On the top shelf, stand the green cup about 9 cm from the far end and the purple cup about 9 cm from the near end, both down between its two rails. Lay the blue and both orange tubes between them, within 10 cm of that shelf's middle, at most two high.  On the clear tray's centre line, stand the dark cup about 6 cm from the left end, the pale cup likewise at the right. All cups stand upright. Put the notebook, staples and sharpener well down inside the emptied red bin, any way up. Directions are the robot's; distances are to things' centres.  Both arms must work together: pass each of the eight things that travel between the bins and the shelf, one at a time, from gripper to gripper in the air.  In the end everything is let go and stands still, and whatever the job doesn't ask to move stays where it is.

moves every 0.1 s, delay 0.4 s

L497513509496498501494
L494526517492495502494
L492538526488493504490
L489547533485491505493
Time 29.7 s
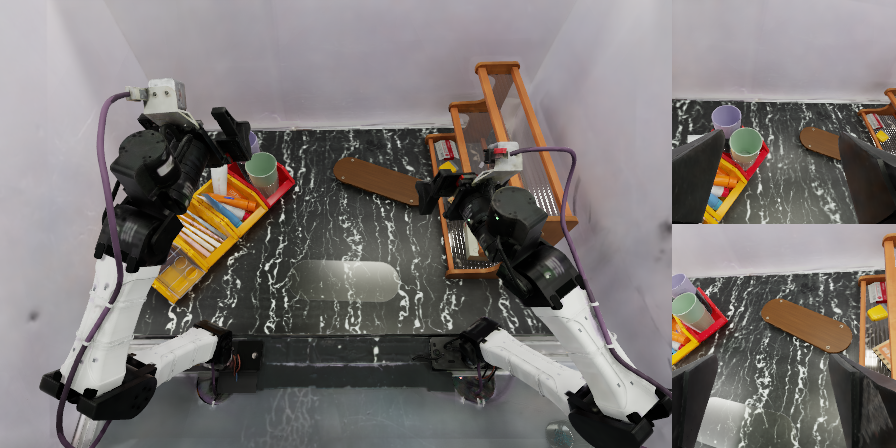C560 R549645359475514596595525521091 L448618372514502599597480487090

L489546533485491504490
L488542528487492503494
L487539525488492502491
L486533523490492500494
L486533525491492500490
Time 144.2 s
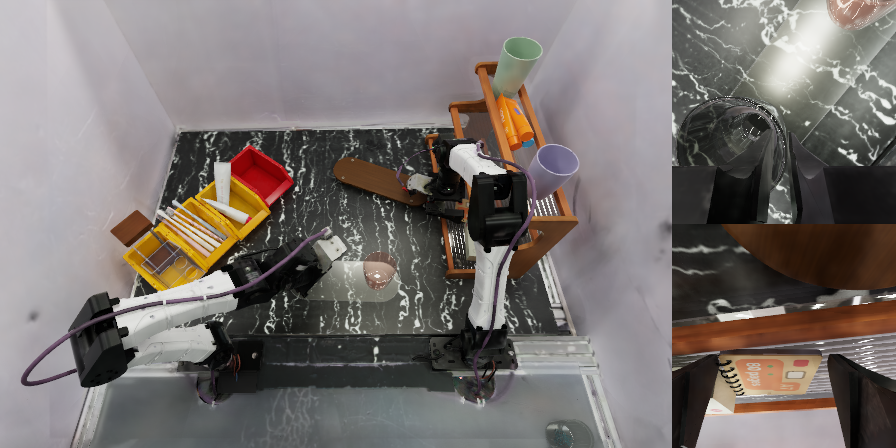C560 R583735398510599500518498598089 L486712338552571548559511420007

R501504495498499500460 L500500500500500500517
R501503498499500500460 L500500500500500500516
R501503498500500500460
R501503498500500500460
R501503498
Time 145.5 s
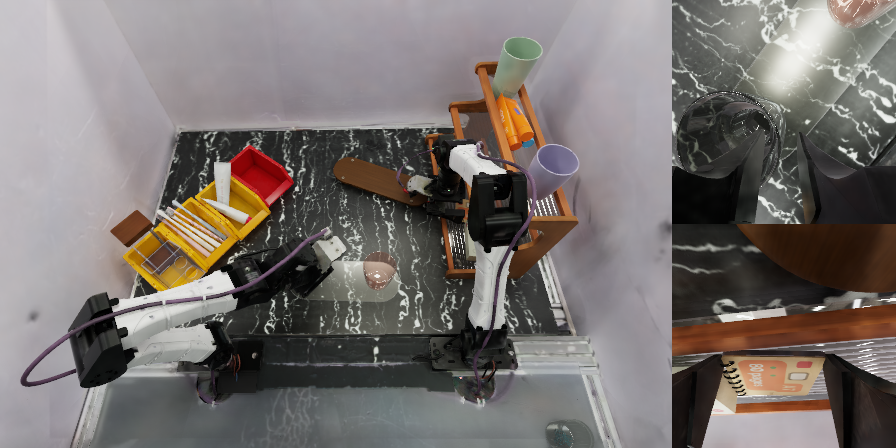C560 R584735397510599498517500599081 L486712338551572548559511420023

R491477506501486484490 L500471503498499499500
R490475507502486485490 L500472508496497497500
R488472508504486486490 L500473514495494496500
R481469508506489493490 L499479518494493496500
R474467508509491499490 L500483518493492496500
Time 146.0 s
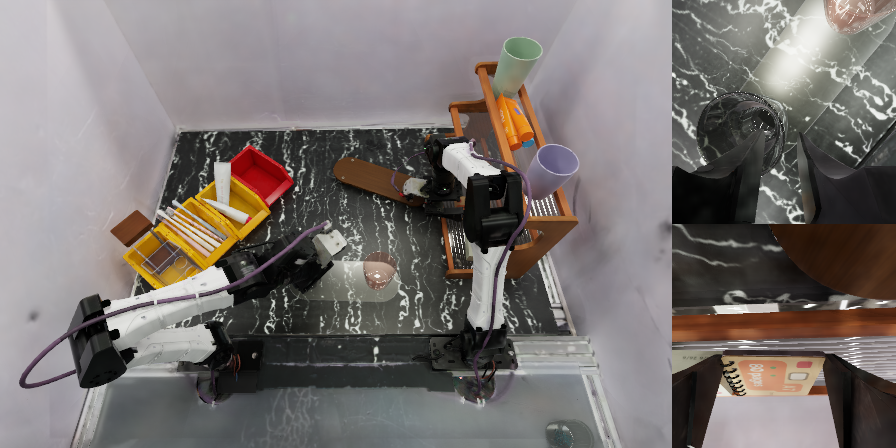C560 R582732397520598498507501600081 L486705338551572548559511420023

R469466507511495507490 L500486516492493496500
R467464508513498512490 L500487515493493495500
R466465507514501516490 L501487513493494494500
R465469505513503518490 L501487512493494494500
R463473501510503519490 L501486514492494494505
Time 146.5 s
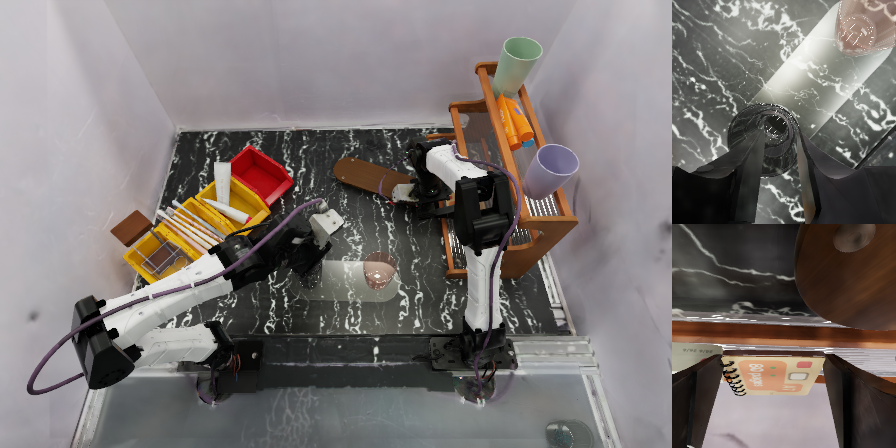C560 R575730398528596501493501600081 L486696344550571549565506424023

R460475498507502520490 L502485516492494493505
R455471496505503520490 L501486515492494493505
R452465495504503520490 L501487513493495494500
R450459498505508521490 L502487512492495493500
R449453502507513523490 L502486514492495493500
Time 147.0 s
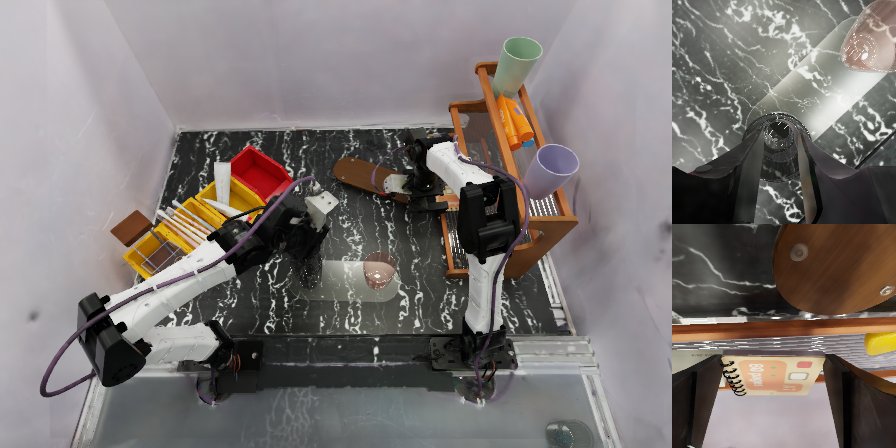C560 R566723399512599510495490599081 L486693350550572549571499429026

R452452503508519523490 L501486515492495493500
R455454502507522524490 L500486515492495493500
R458455502506524523490 L501487513492495493500
R460456503505524523490 L501487512492496492500
R460455506505524524490 L501487512492496492500
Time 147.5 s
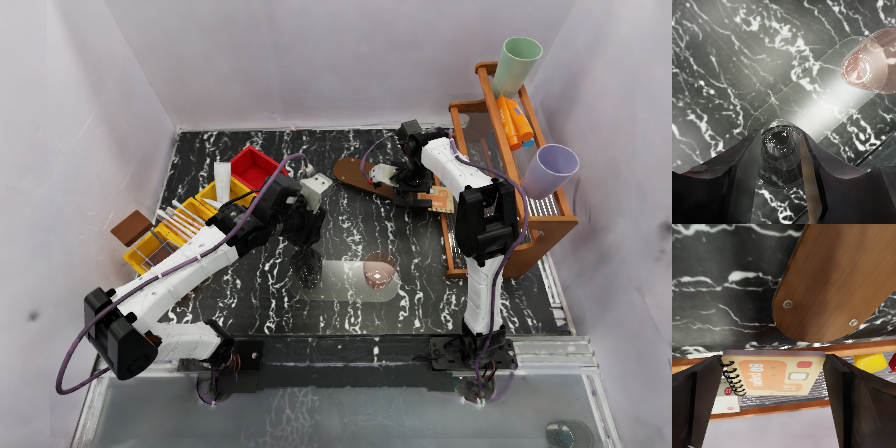C560 R552719399493599512504488599081 L485690356551572547575490435029

R459455507505525524490 L501487514492495491500
R459454508505525525490 L501486514492495492500
R458453508505524525490 L502487513492496492500
R458452508504524526490 L502487512492496492505
R458450509504524526490 L502488512492496491505
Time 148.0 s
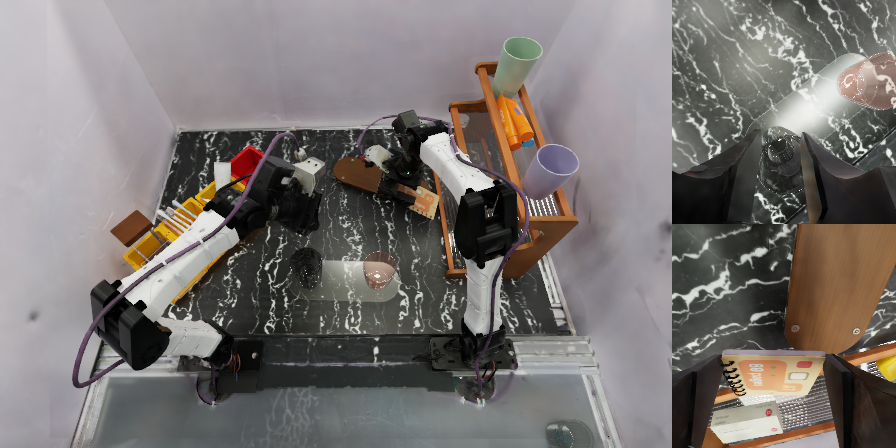C560 R543713398479597515530492595081 L484687361553572546578482440029

R458449510503524527490 L502488513492496491500
R458448510502523527490 L502487514492496490500
R458447510501523527490 L503487514492496491500
R458446510500522527490 L503488512492497491500
R458445510499521528490 L504488512492497491500
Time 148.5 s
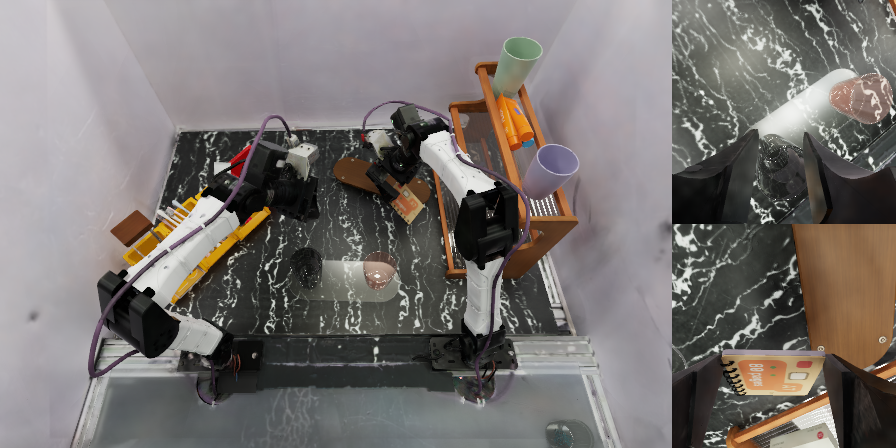C560 R534709399465592520558504582081 L484684367555571545579473446033

R457445509498521528490 L504488512492498490500
R458446509498520528490 L505488516493498489500
R459446508497519528490 L507488519494499488500
R457443508495519530490 L507488520495500488500
R455440507492520532490 L508488521496501489500
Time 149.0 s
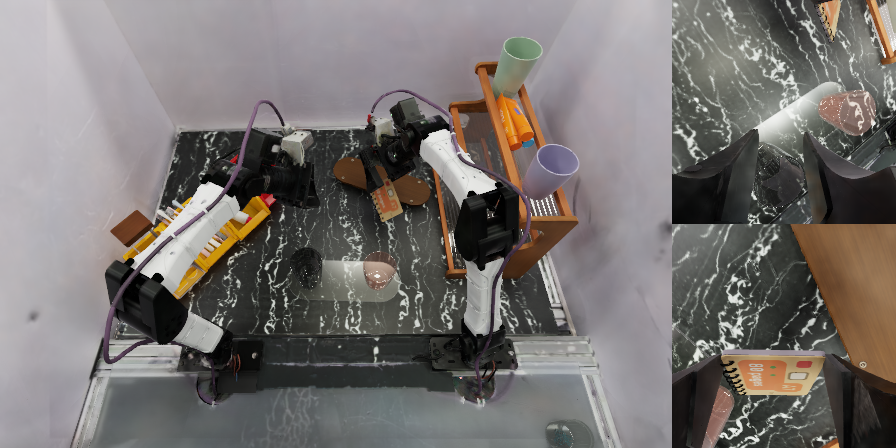C560 R524703401452584525577527558081 L484681373559569542579462452033

R455441506491519532490 L508486520498501489500
R456442506491517531490 L508486519500501490500
R463448504495511525490 L507487515500501491500
R470455502499507520490 L505488514501500493500
R478461501502503514490 L504488512501500494500
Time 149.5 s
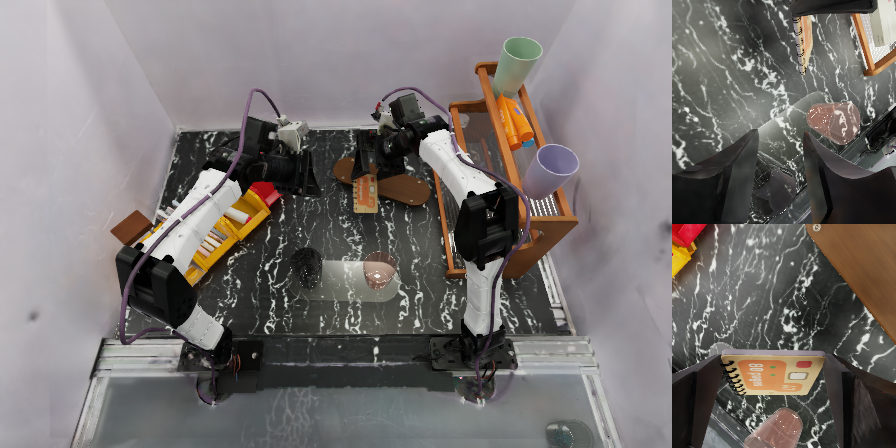C560 R514697403440574529580552530081 L485681379564567539576452457033

R482465500505501511490 L503489509501500495500
R486469499506499508490 L503489507501500495500
R487470499506498507490 L503489507501500495500
R488471498506498507490 L502490507501500496500
R487471497507498507490 L502491506501500496500
